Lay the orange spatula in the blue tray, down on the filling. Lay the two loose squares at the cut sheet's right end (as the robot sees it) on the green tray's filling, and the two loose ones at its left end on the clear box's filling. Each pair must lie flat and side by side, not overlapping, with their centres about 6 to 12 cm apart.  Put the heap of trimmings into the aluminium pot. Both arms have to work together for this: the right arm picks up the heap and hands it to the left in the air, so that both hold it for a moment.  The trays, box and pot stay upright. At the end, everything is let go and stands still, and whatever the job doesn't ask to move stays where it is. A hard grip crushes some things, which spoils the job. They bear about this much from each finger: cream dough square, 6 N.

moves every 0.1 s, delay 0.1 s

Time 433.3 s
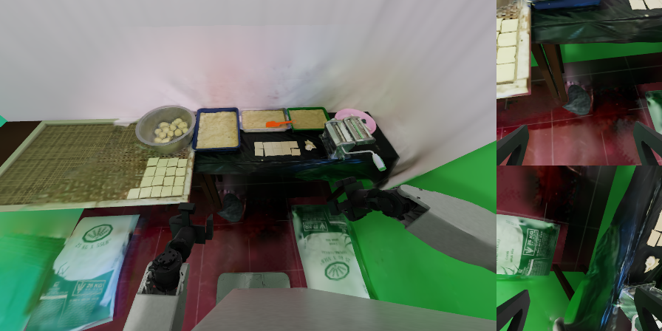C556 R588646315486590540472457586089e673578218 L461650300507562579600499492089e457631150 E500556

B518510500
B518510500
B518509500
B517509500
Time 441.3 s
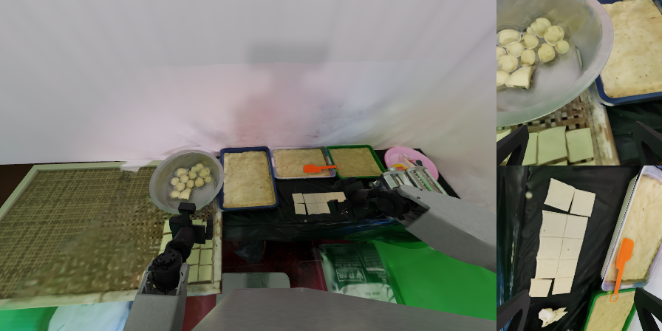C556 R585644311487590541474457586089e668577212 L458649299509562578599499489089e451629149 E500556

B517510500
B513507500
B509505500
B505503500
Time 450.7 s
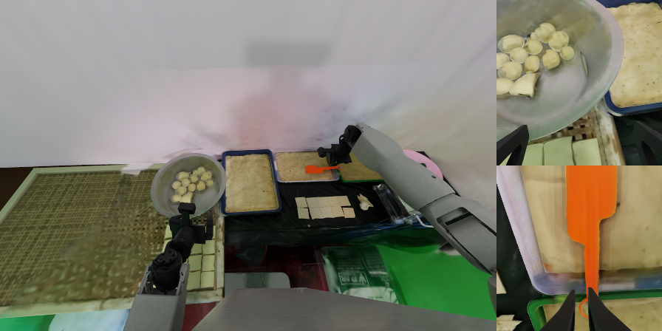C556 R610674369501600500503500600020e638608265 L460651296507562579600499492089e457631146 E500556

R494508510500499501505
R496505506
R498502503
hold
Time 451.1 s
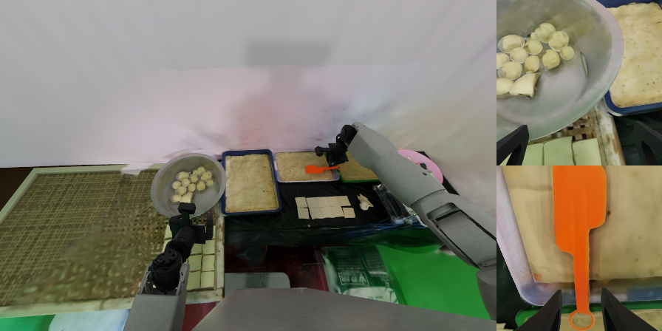C556 R608676371499600499502501600033e635609267 L460651296507562579600499492089e457631146 E500556

hold
hold
hold
hold
hold
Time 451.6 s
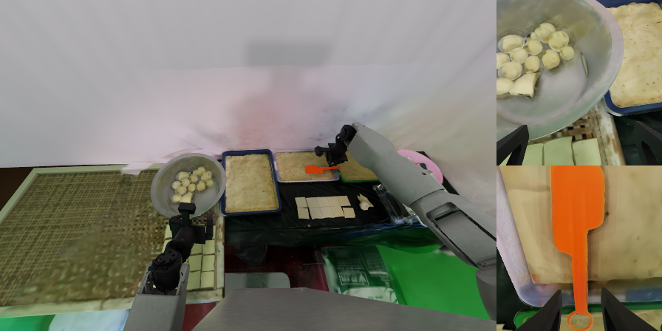C556 R608676372500600499502501600033e634609268 L460651296507562579600499492089e457631146 E500556

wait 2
R500504500
R500510500
R500515499
R498518499
R498517499
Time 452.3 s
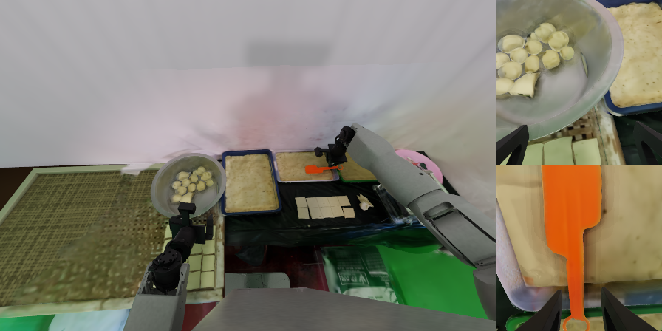C556 R609679373500600501502499600033e633610268 L460651296507562579600499492089e457631146 E500556

R498517497
R498516497
R498514497
R498509497500500500495
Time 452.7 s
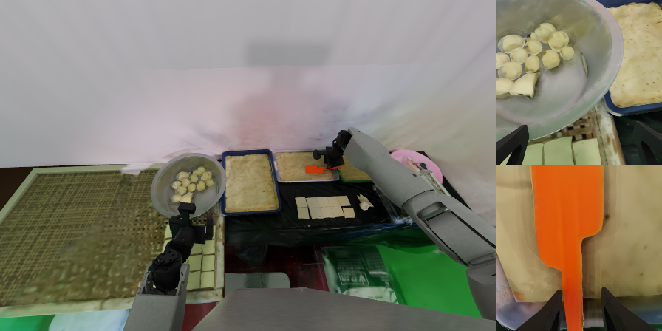C556 R609685373500600501502499600033e631611268 L460651296507562579600499492089e457631146 E500556

R499504498500500500495
R499504497500500500492
R499504497500500500492
R499504497500500500492
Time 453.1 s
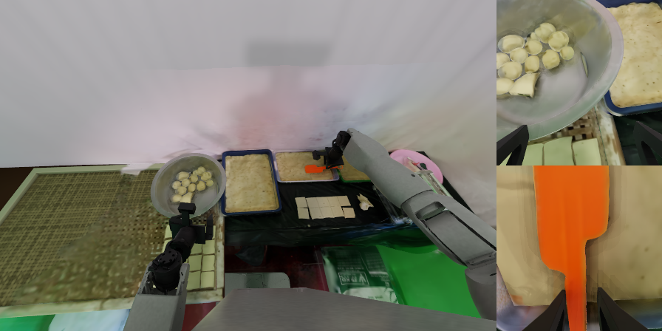C556 R608686373500600501502499600026e631612268 L460651296507562579600499492089e457631146 E500556

R499504497500500500492
R499503498500500500492
R500503498500500500493
R500503498500500500495
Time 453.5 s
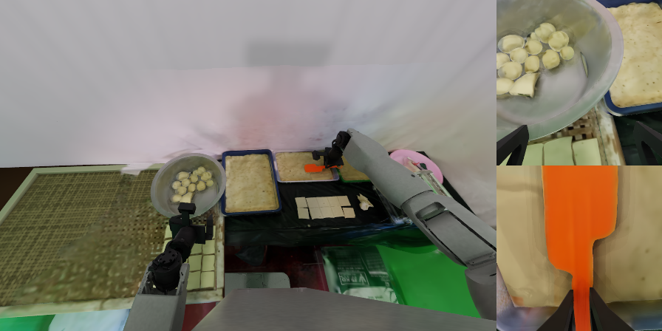C556 R608686373500600501502499600012e631612268 L460651296507562579600499492089e457631146 E500556

R500502498500500500495
R500502498500500500495
R501502498
R501502499
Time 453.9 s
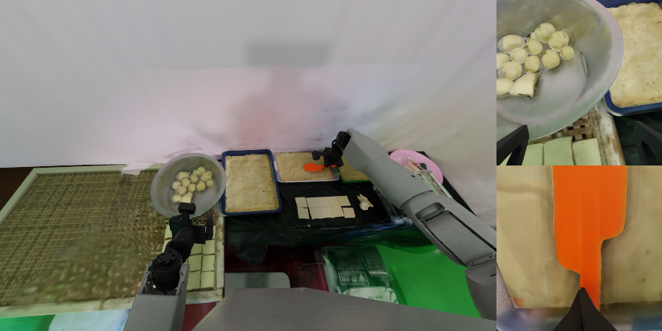C556 R608686373499600501502499600000e631612268 L460651296507562579600499492089e457631146 E500556

R501502499
R501502499
R501495499
R501488499
R501473499
R500460500
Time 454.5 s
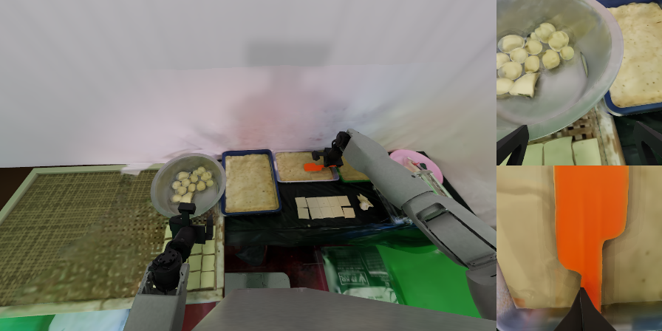C556 R607685372500600501501499600000e632612268 L460651296507562579600499492089e457631146 E500556

R502461503
R503467505
R501478504
R499487502e504491504
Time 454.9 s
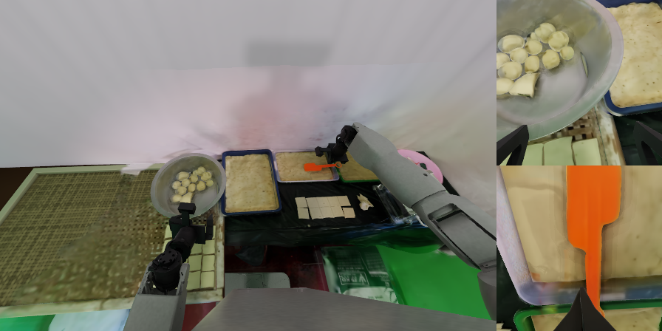C556 R608675372500600501502499600000e635609267 L460651296507562579600499492089e457631146 E500556

R499492502e503492504
R499492503
R500489505
R501489505
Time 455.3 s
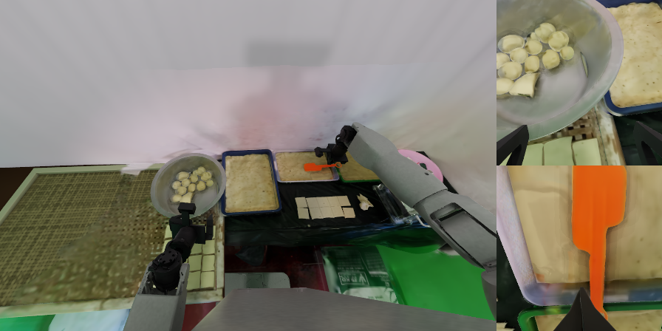C556 R607675371500600500501500600000e636608267 L460651296507562579600499492089e457631146 E500556

R500492503
R499496501
R499498499
hold
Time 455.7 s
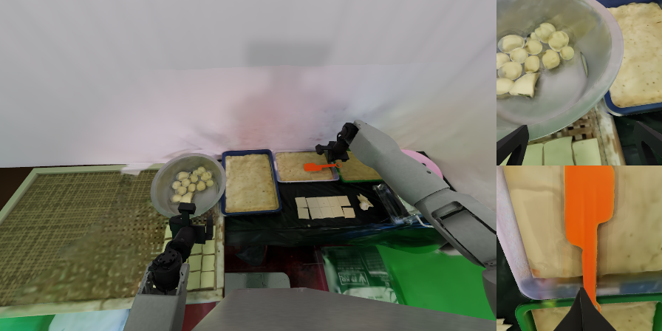C556 R608673372500600501502499600000e636607268 L460651296507562579600499492089e457631146 E500556

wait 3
R500504502499500500538
R501509504499500500538
R502512506500500499526
R498514506500500500507
R498514506
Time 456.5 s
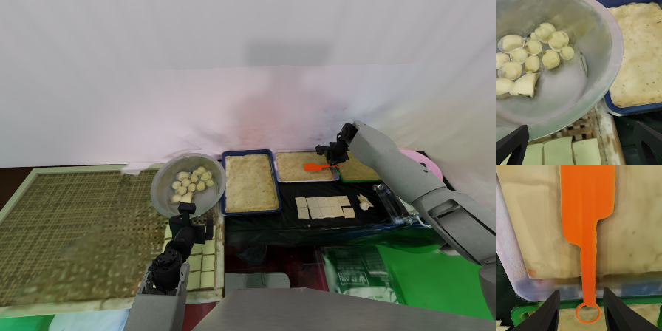C556 R609676373500600500502500600037e635608269 L460651296507562579600499492089e457631146 E500556

R500514505
R500514504
R500515502
R499516501
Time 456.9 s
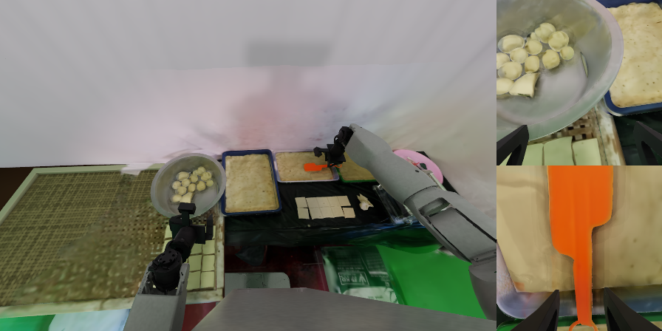C556 R609682375500600500503500600037e631609270 L460651296507562579600499492089e457631146 E500556

R499516500
R499516500
R499514499
R499509499
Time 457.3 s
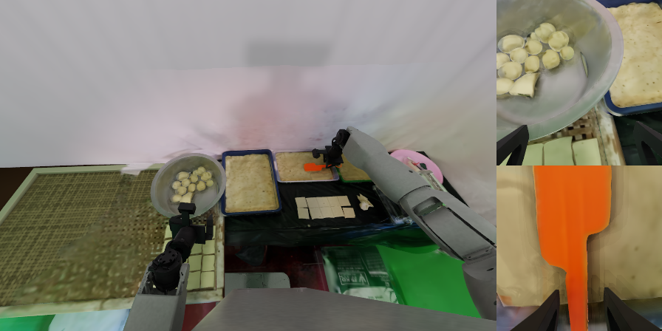C556 R609687376500600500503500600037e629611271 L460651296507562579600499492089e457631146 E500556

R499505498
R500503499
R501502499
R500502499
R500502499
hold
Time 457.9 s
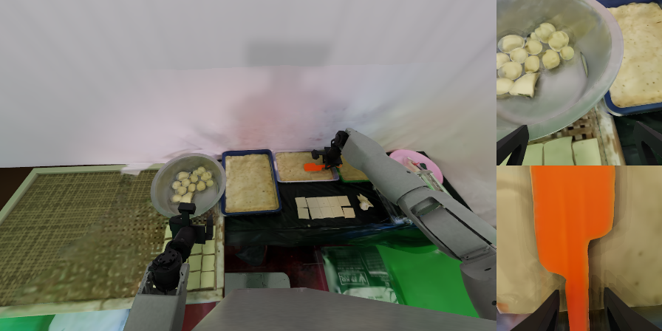C556 R609688376500600500503500600037e628611271 L460651296507562579600499492089e457631146 E500556

hold
hold
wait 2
R501499501500500500495
R500499501500500500495
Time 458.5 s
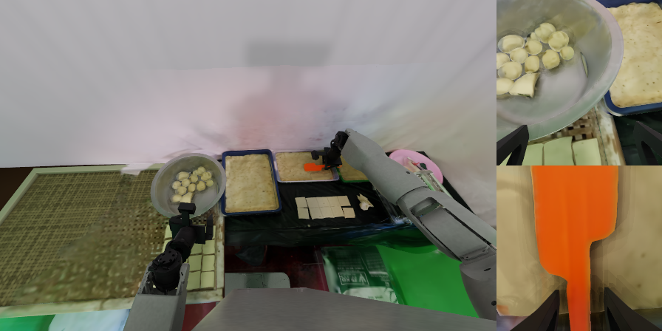C556 R609689375500600500502500600037e628611271 L460651296507562579600499492089e457631146 E500556

R500499500500500500492
R500498501501500500492
R500498500501500500492
R500499500500500500492
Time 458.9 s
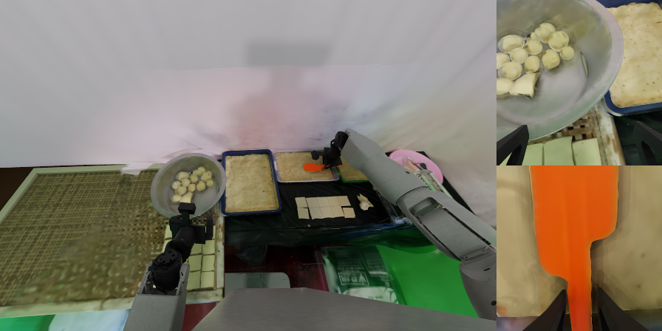C556 R609689376500600501502499600025e628611271 L460651296507562579600499492089e457631146 E500556

R500499499500500500492
R500498500500500500492
R501499500500500500495
R500499500500500500495
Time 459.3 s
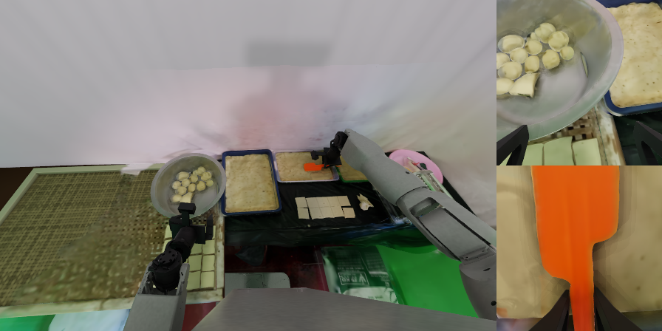C556 R608689376500600501502499600020e628611271 L460651296507562579600499492089e457631146 E500556

R500499500500500500506
hold
hold
hold
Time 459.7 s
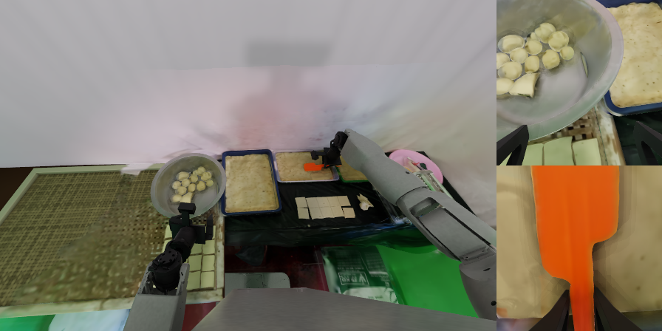C556 R608689376500600501502499600020e628611271 L460651296507562579600499492089e457631146 E500556

R500491500
R500483500
R500469500
R502459501
R503463502
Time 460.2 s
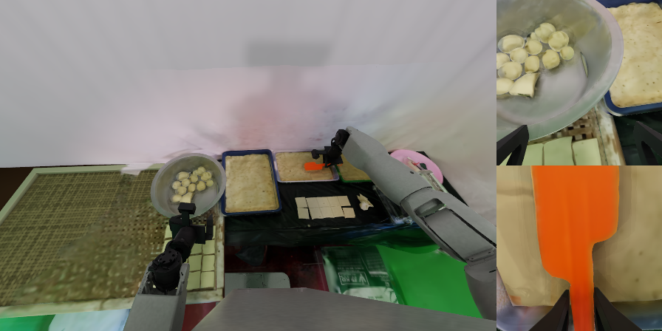C556 R607683374500600499501501600020e631610270 L460651296507562579600499492089e457631146 E500556

R503469505
R501483503
R499494501
R499498500
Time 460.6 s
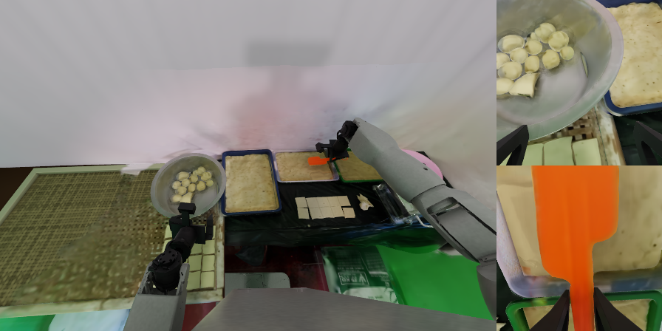C556 R609673375500600501502499600020e634607270 L460651296507562579600499492089e457631146 E500556

R499498500
hold
R499498501
R499498500
hold
R492499499500498500500
R486498498499497500500
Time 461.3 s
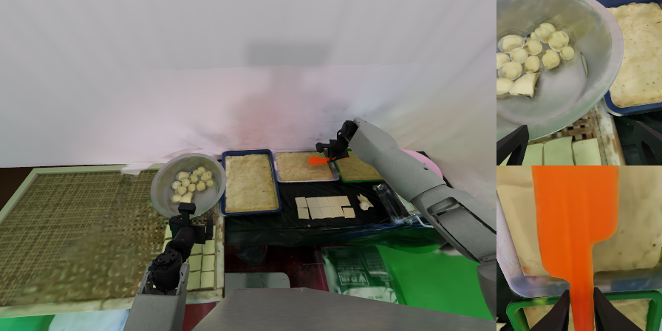C556 R609673375500600501502499600020e634607270 L460651296507562579600499492089e457631146 E500556

R471498495499494501500
R460498494500491502500
R449497492500488503500
R445497490499487502500
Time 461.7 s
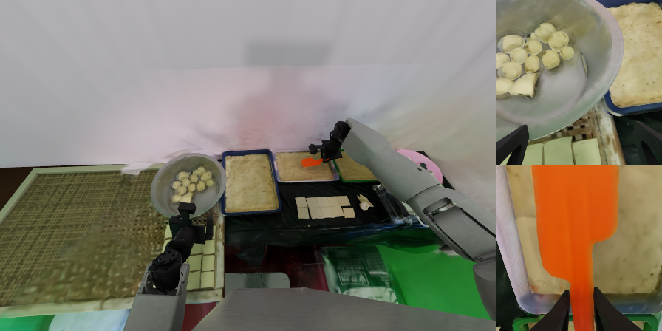C556 R597673373498600500493500600020e632608271 L460651296507562579600499492089e457631146 E500556

R444497490499487502500e490500509
R442497491500487503500e489499510
R445493493500488503500
R446490496501488503500
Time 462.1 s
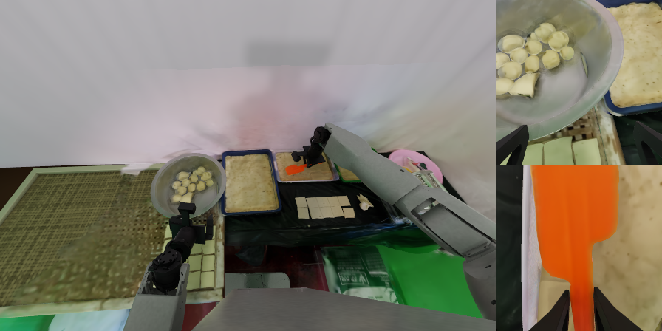C556 R575674366496600496475503597020e628610273 L460651296507562579600499492089e457631146 E500556

R444493494501487503500
R442496491500487503500
R442496490499487502500
R442495491500487502500e478497518
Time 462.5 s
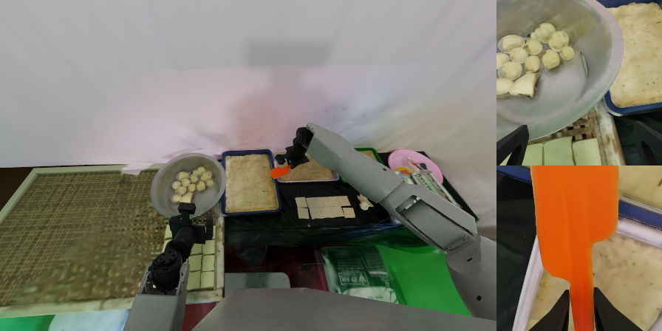C556 R557673363493600495461502592020e621612277 L460651296507562579600499492089e457631146 E500556

R442493493500487503500e478494519
R444490495500487504500
R444490496501488503500
R443494493500488503500
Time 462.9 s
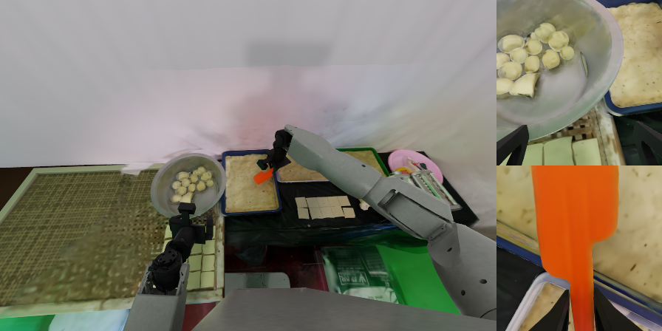C556 R532672358490599492443501582020e611612283 L460651296507562579600499492089e457631146 E500556

R450507492499489502500
R457516494500491502500e472499511
R474529497500495501500e480501506
R488533502
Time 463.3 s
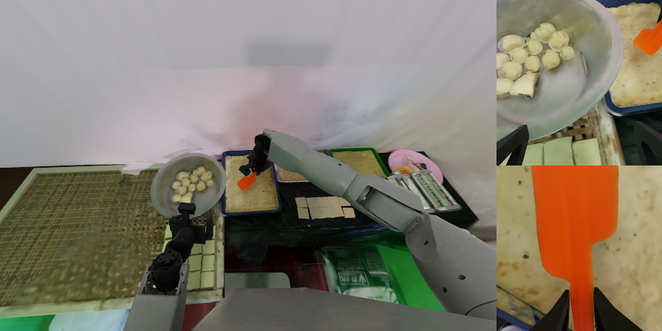C556 R512677353489599489432500573020e599614287 L460651296507562579600499492089e457631146 E500556

R497529506
R499525501
R498519498
R498516498
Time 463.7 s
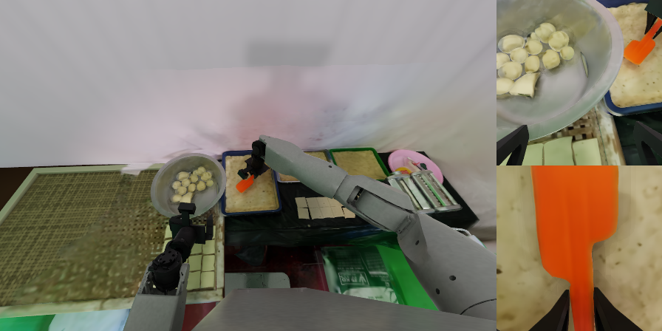C556 R511687356489599490432500574020e595615287 L460651296507562579600499492089e457631146 E500556

R498508499500500500516
R500502500500500500516
R500500501501500500510
hold
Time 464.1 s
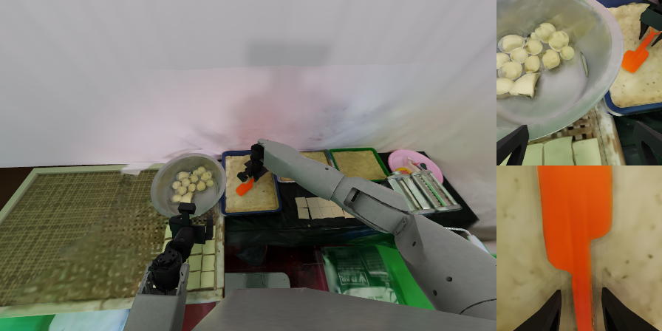C556 R510690355489599490432500573035e593616286 L460651296507562579600499492089e457631146 E500556

hold
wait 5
R500492500
R500485500
R503471499
